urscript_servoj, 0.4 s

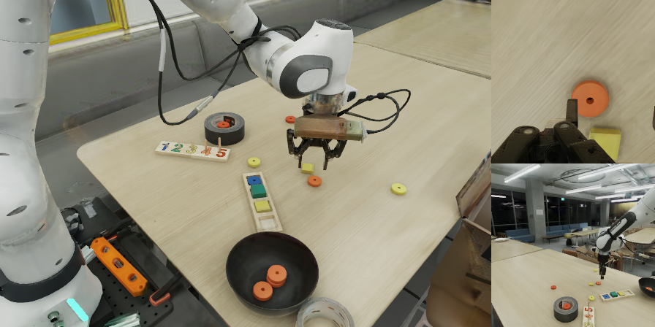R joints -8 21 -4 -116 4 138 -55, 593 -124 73, 2 1 -100, -65 76 -1, 55. Camera 3 -516 602, 54 58 -61, 74 -68 0
servoj([-0.1478, 0.3584, -0.0675, -2.0236, 0.0641, 2.4158, -0.9682])
rq_move(88)

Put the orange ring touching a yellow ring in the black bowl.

servoj([-0.1293, 0.4673, -0.0754, -1.9140, 0.0504, 2.3943, -0.9257])
